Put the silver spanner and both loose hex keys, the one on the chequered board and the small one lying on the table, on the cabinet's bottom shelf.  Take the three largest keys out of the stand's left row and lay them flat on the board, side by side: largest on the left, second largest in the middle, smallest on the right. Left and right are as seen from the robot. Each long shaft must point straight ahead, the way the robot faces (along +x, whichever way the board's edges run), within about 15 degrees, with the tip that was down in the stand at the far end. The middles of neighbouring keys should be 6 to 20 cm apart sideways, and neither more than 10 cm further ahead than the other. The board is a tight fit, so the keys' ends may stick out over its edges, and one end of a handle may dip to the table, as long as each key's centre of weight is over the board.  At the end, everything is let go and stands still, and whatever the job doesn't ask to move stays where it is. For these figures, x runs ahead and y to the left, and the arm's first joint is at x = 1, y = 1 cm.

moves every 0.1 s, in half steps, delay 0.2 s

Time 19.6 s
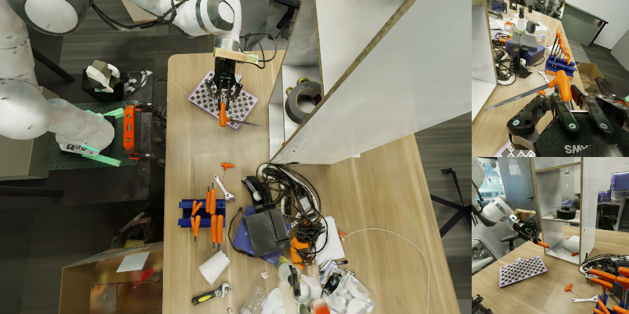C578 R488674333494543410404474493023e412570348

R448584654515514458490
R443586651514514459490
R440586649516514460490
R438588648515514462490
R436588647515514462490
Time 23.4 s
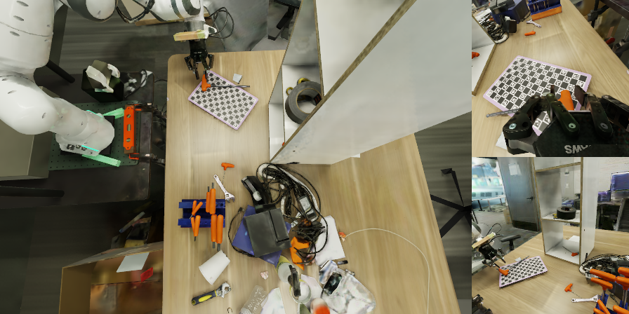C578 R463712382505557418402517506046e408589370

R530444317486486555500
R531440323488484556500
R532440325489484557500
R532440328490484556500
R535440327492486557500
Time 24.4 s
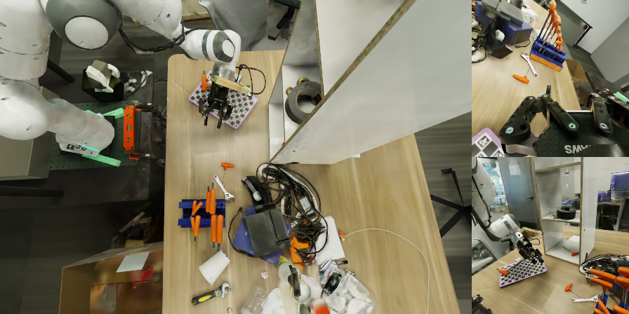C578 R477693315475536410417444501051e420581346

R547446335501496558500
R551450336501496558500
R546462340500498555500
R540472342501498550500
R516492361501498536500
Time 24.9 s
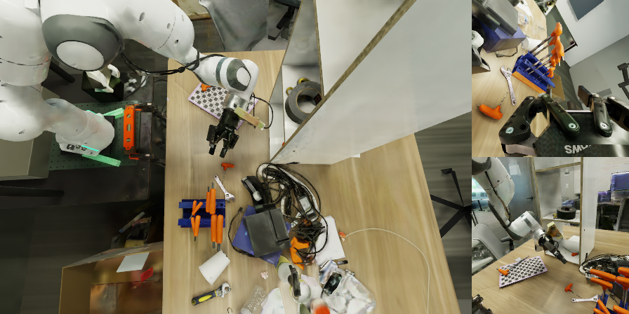C578 R484682282463525410444417500051e425582335

R498508375499498523500
R489516407500496512500
R491520430500492504500
R498518458502490501500
R502514478503490499500
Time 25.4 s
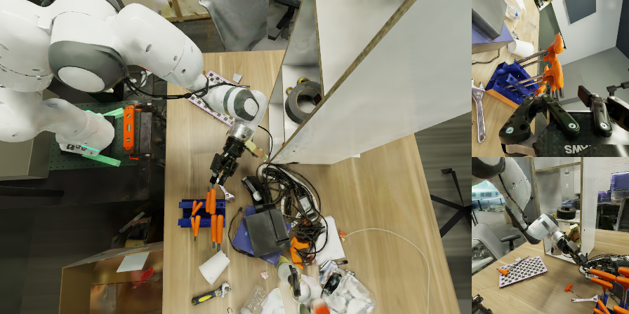C578 R482681259456518412458409503051e428586327

R507512490503490499500
R509510494504490498500
R509510494503490499500
R509510494503490499500
R504506493501492498500
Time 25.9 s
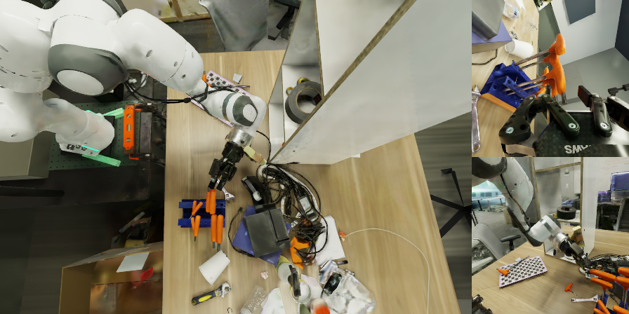C578 R482682257457517411459409502051e429586326

R500504496
hold
R497496501
R497494501
R497496501
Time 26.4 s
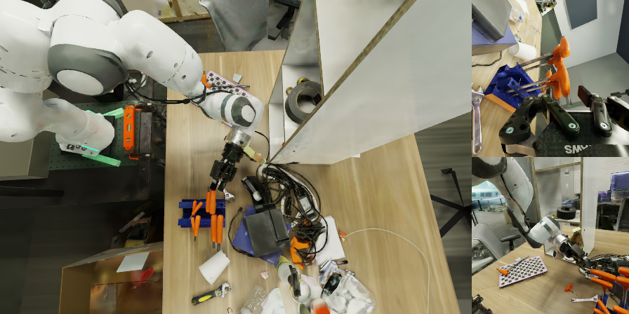C578 R483683257460518410460409500051e429585325

hold
hold
hold
hold
hold
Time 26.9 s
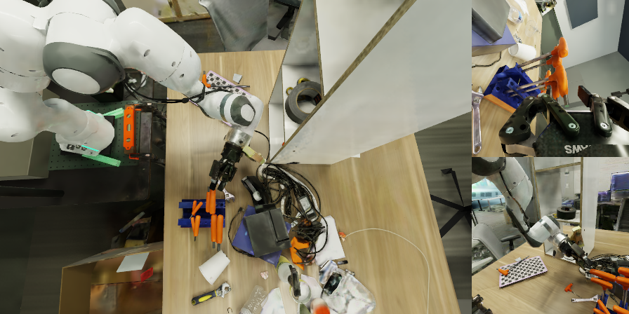C578 R483683257460518410458409500051e428584325

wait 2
R500502493500500500490
R495504485500500500490
R492506478500502500493
R489506474
R489506474
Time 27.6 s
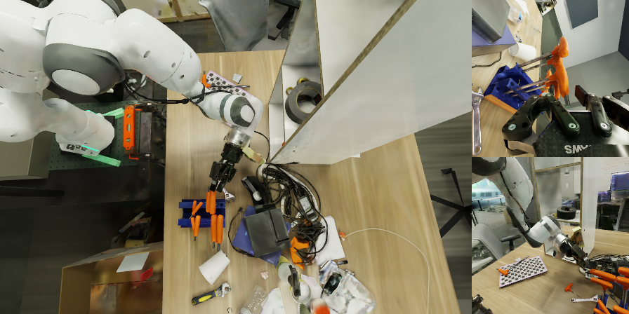C578 R482683255460519410458409500040e428584324

R489504474
R493502481
R496500488
R499496494498500499460
R501494498498500499460
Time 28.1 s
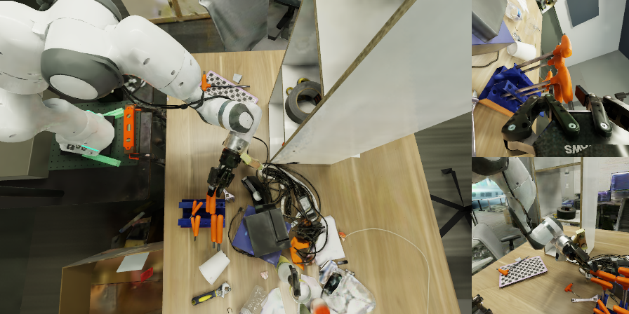C578 R480685252459519411458409500042e428584322

R501494498498500499461
R501494498497500501470
R499500502500500500477
R498500503499500502477
R498500503499500502477
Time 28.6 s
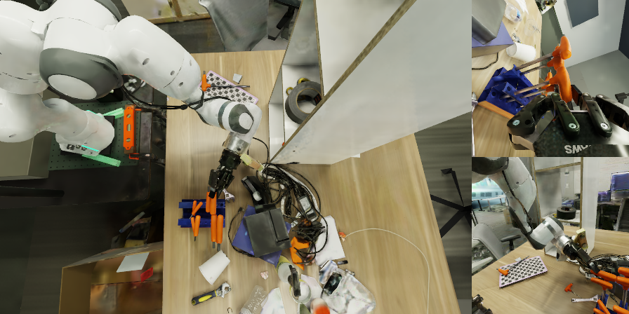C578 R481684251460519410457410500023e428584322

hold
hold
hold
hold
hold
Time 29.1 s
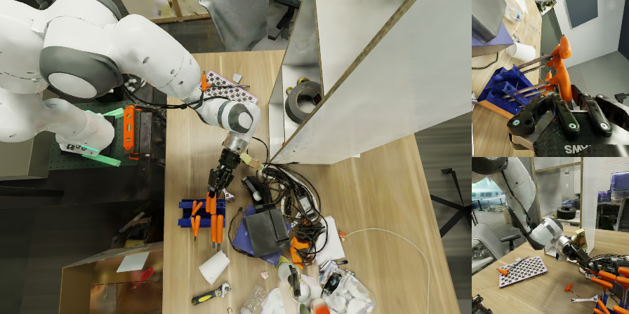C578 R480684251460518410458409500023e428584323

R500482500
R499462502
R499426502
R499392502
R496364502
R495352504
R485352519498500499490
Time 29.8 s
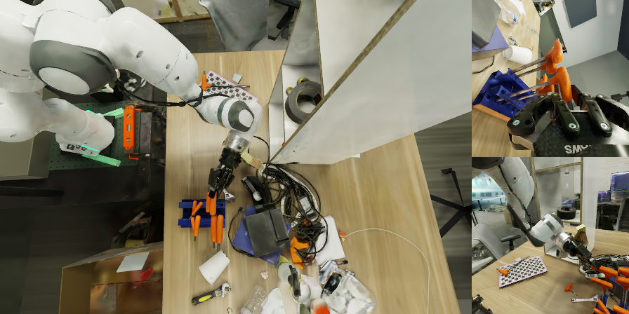C578 R481675251460518410457410501023e425579323

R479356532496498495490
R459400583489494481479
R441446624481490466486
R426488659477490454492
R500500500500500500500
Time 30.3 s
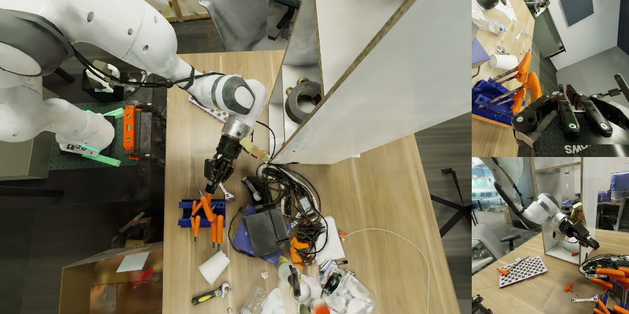C578 R480654257461519410450413504005e417567325

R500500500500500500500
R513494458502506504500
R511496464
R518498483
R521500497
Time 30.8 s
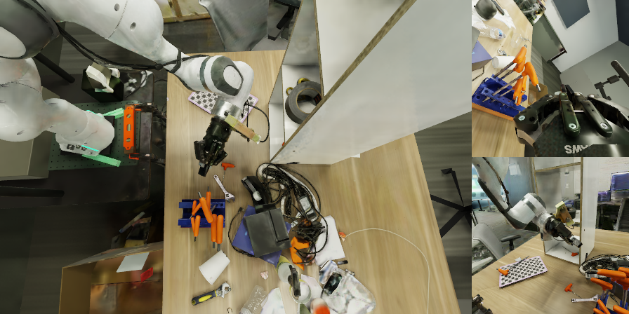C578 R474654266463518409443418507001e412562329

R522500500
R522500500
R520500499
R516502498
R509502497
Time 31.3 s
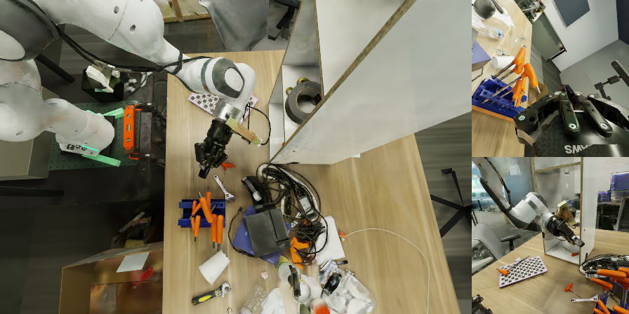C578 R476653266463519409443418506001e412563328

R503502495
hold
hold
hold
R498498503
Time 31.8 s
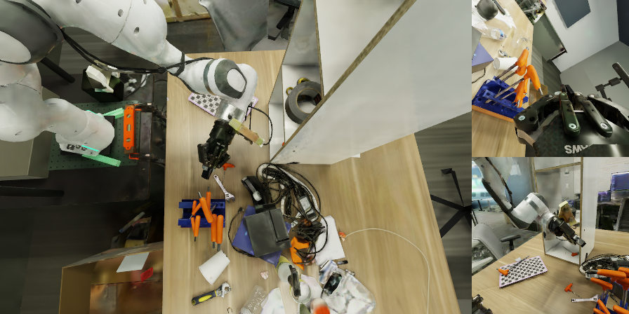C578 R477654265464518409443418506001e413563327

R498498503
R497498501
R497496501
R497496501
R496520495512486503540
R496542488523470508540
R492568476534456510540
R478578467537448512539
R469568456534456510531
